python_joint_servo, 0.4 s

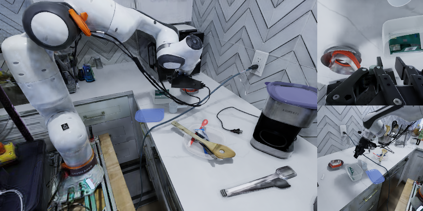R joints 11 -3 -9 -124 45 126 -88, 566 133 133, 16 56 -81, -90 42 11, 29. Camera 125 -547 544, 35 75 -56, 89 -45 -4
arm.servo_j([0.193, -0.049, -0.160, -2.166, 0.780, 2.203, -1.539])
arm.gripper.move(0.029)

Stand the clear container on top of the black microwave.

arm.servo_j([0.195, -0.058, -0.169, -2.217, 0.935, 2.239, -1.802])
